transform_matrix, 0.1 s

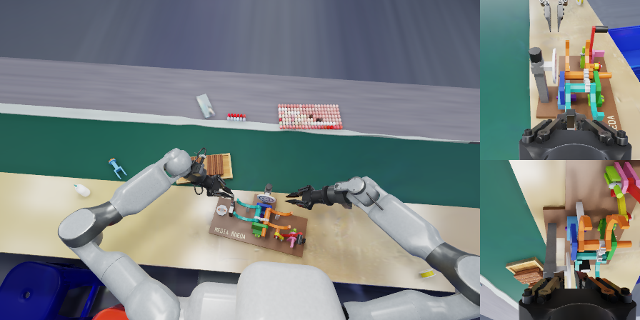R 427 -139 211, 12 69 -72, -99 17 0, 19. L 429 88 190, -12 -70 -70, -99 17 0, 13. Camera 69 37 1256, 44 2 -90, 8 -100 1
right matrix: -0.122 -0.986 0.117 0.427 -0.705 0.169 0.688 -0.139 -0.698 0.001 -0.716 0.211; gripper: 0.019
left matrix: -0.120 -0.986 -0.119 0.429 -0.690 0.169 -0.703 0.088 0.713 -0.002 -0.701 0.190; gripper: 0.013

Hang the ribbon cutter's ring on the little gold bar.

right matrix: -0.122 -0.986 0.115 0.427 -0.706 0.168 0.688 -0.139 -0.698 0.002 -0.716 0.211; gripper: 0.020
left matrix: -0.118 -0.986 -0.120 0.429 -0.691 0.168 -0.703 0.088 0.713 0.000 -0.701 0.186; gripper: 0.000
